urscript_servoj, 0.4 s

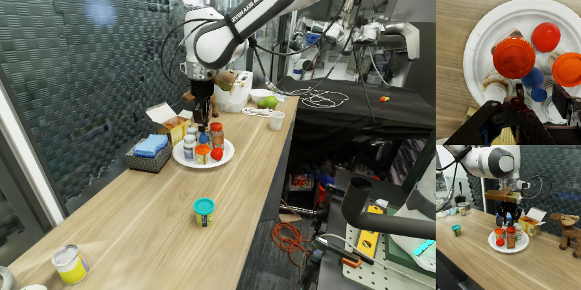R joints -11 25 12 -104 -7 129 -14, 646 -3 112, 0 0 -100, -31 95 0, 34. Camera 246 588 470, 43 -74 -52, -86 -50 0
servoj([-0.1864, 0.4413, 0.2019, -1.8168, -0.1171, 2.2440, -0.2397])
rq_move(151)

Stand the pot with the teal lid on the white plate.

servoj([-0.1818, 0.3912, 0.2122, -1.8252, -0.1052, 2.2017, -0.2321])
